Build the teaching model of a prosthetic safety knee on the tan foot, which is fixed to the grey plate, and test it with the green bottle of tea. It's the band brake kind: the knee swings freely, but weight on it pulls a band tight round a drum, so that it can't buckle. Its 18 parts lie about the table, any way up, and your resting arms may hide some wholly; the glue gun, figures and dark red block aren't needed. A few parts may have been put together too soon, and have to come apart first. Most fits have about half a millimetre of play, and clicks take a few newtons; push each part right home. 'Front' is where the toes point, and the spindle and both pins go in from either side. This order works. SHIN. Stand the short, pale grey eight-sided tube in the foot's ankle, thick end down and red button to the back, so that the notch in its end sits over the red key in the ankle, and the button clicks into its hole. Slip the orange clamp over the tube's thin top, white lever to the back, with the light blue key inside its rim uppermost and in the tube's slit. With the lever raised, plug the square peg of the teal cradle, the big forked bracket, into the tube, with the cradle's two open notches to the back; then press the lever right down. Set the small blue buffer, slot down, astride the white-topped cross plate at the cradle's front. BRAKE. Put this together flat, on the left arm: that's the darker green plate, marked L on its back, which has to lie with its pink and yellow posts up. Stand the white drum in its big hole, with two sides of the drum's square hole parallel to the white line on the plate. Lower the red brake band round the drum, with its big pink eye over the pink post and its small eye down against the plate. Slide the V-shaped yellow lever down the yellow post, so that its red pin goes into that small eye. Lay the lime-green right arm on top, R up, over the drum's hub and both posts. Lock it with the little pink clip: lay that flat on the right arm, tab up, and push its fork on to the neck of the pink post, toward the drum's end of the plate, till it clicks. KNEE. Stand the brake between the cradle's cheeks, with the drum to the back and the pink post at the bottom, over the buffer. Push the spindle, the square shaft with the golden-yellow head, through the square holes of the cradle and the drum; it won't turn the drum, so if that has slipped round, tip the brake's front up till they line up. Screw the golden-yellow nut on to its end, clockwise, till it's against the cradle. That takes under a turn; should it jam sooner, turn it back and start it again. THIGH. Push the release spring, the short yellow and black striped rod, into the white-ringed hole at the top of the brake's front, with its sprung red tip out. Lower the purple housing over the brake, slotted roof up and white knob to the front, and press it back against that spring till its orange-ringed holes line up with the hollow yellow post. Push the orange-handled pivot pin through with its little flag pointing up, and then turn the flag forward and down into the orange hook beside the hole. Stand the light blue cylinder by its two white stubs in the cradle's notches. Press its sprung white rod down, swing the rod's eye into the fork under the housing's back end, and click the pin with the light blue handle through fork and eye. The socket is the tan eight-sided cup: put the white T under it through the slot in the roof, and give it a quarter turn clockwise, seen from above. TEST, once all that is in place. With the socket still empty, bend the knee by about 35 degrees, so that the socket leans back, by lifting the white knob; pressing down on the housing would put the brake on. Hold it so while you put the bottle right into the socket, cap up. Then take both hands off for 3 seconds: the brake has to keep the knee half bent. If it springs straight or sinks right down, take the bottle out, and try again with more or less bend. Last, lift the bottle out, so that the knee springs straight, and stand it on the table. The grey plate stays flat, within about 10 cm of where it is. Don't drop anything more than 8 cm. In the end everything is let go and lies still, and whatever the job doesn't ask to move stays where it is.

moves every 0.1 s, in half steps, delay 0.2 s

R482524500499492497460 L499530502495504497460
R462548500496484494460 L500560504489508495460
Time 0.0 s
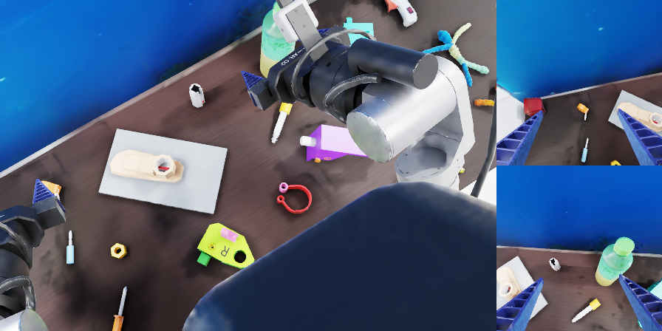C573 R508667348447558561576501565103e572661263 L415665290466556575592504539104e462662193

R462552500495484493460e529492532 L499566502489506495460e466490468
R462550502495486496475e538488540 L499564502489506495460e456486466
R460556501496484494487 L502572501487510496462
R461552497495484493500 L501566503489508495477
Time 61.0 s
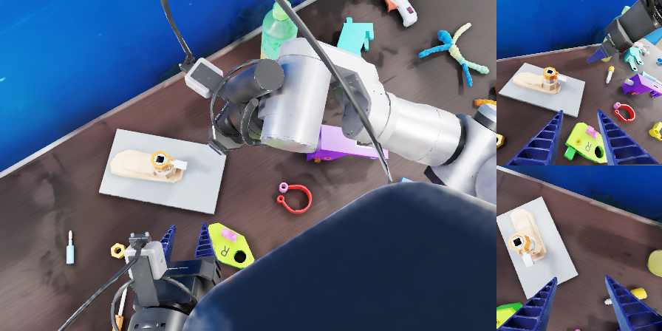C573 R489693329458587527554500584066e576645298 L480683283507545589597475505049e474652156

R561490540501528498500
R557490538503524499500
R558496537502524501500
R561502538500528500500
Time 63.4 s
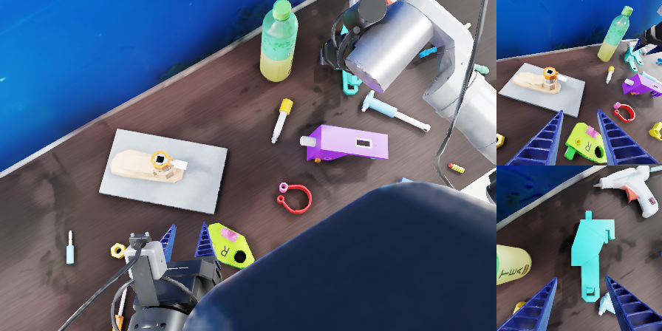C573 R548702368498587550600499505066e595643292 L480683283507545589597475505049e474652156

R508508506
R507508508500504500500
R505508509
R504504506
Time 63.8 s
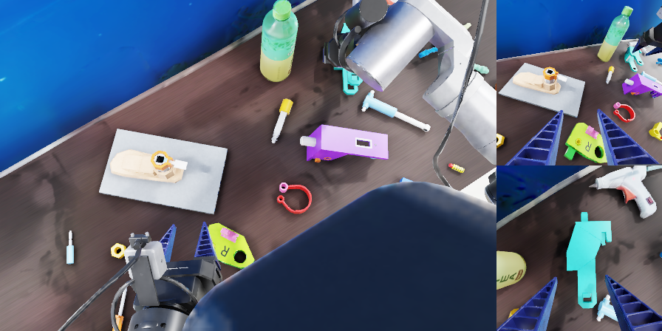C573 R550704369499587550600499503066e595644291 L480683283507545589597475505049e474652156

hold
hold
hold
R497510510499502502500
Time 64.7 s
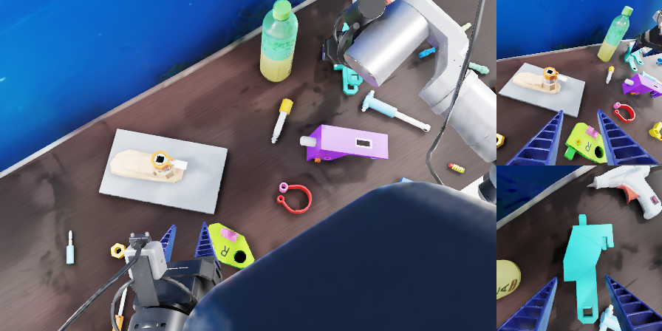C573 R550708372500587550600500501066e593644292 L480683283507545589597475505049e474652156

R499512506
R499510506
R497512505
R500512504
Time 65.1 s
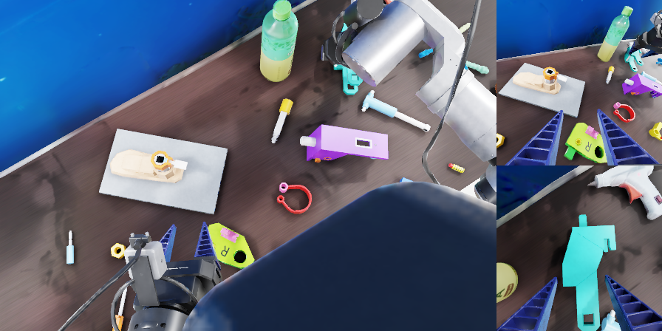C573 R550710373500587550600500501066e592644293 L480683283507545589597475505049e474652156

R498510504
R499504502502500501460
R498502499502500501460
R499502497500502500460
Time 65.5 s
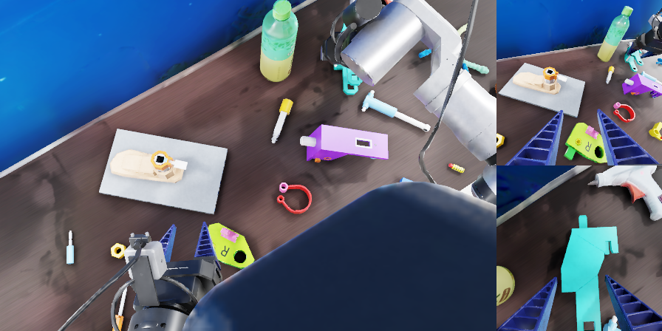C573 R550711374500587550600500501060e591644293 L480683283507545589597475505049e474652156

R500500500500502500460
R498502499498500499460
R499502497500500500460
R501502498
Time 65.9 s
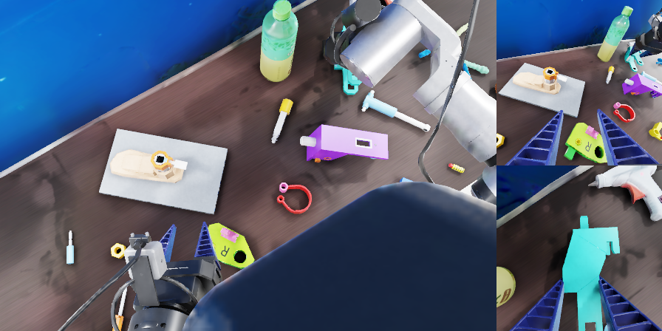C573 R550712375500586550600500500045e591645293 L480683283507545589597475505049e474652156

hold
hold
hold
hold
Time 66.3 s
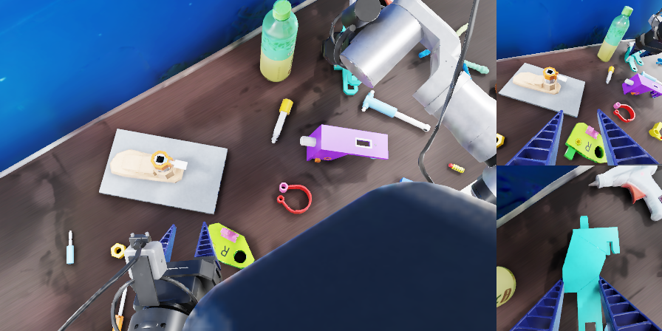C573 R550712374500586550600500500045e591645293 L480683283507545589597475505049e474652156

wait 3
R485488480487504509490
R472476460473508518490
R466466455469510523490
R470460461472510522490
R469460463474510523490
R469460463474512523490
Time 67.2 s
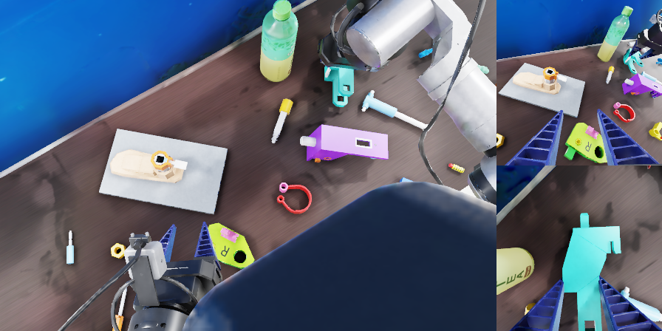C573 R544708365491594533599512493045e590643295 L480683283507545589597475505049e474652156

R471462459472512522490
R467462458471510524490
R466464459471512524490
R468464460471512524490
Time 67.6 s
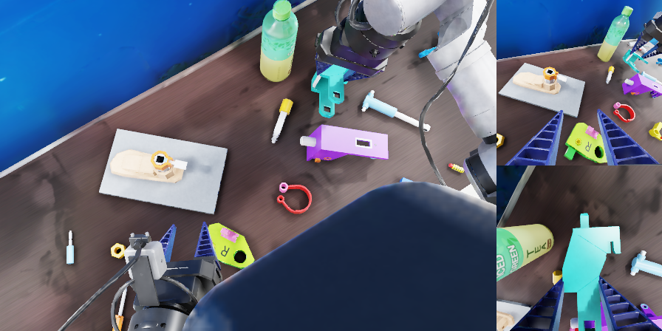C573 R538701356477596514595526482045e589642297 L480683283507545589597475505049e474652156

R467464458471510524490e515484510
R469464458472512522490e522482510
R475468459473510520490
R471468455472510522490
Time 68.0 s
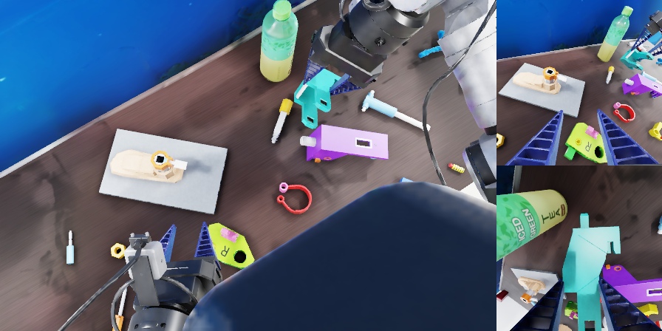C573 R530694346460592495587536468045e588641298 L480683283507545589597475505049e474652156

R470466457470512521490
R470466457469510523490e519494498
R470466457471510524490e527492495
R476472457471512519490
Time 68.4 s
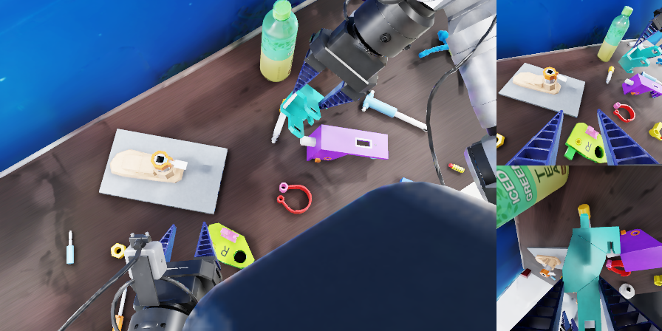C573 R523687336445581480578541453045e589641298 L480683283507545589597475505049e474652156

R471468455470510521490
R468464456471510524490
R470466457471510524490e521508479
R469466454470510521490e526506477
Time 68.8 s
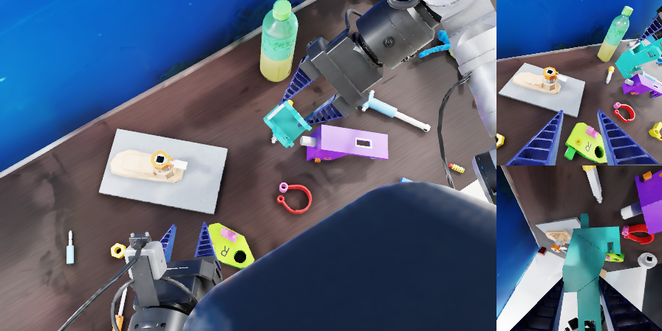C573 R517680327431565468568541439045e592642295 L480683283507545589597475505049e474652156

R475474459474510517490
R477476465478508518490
R482478473481508516490
R490486489489504508490e512500493
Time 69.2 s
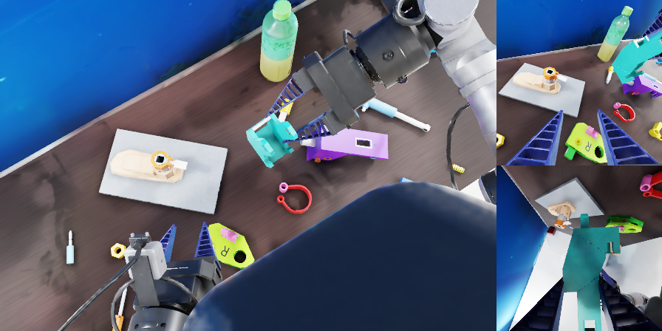C573 R511674318421547461557536426045e594645290 L480683283507545589597475505049e474652156

R492488489493502505490e515494496
R492490489493504505490
R490490484492504507490
R492488489492502507490
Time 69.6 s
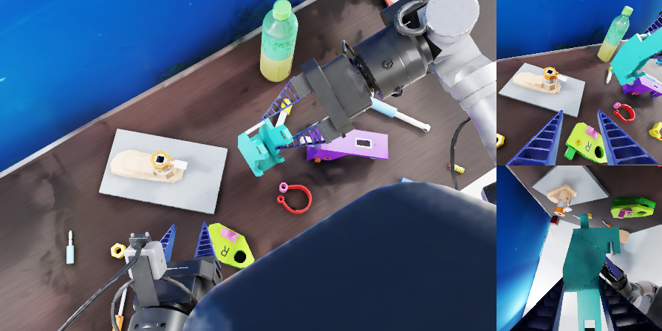C573 R508671314416538460552533421045e595646288 L480683283507545589597475505049e474652156

R495488493493502505490
R495490493496502505490
R493492492496502505490
R492490494496504505490e509498495
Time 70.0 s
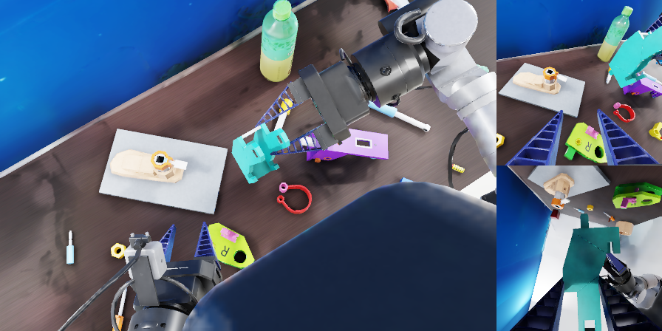C573 R507670312415533460550531419045e595648285 L480683283507545589597475505049e474652156

R495492496496502505490e512496499
R502498496
hold
hold
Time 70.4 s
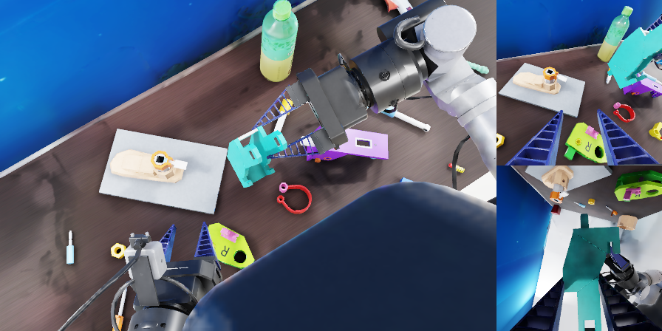C573 R505668310413529460548529417045e596648284 L480683283507545589597475505049e474652156

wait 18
R498498499511492496490
R496496498521482492490
R494496495527476491490
R494498495527476491490
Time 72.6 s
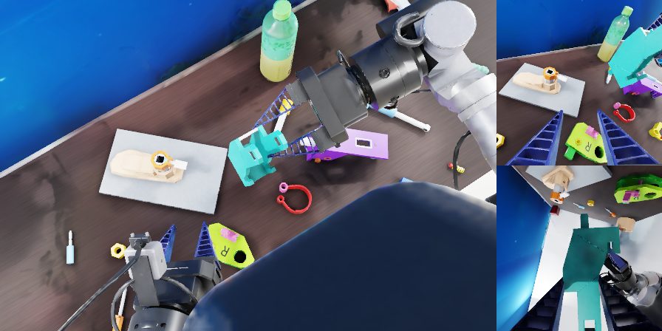C573 R505668311415532458551533421045e596647286 L480683283507545589597475505049e474652156

R495498496527478491490
R495498496527478491490
R496498494527476491490e496466540
R495496496527476491490e498462541
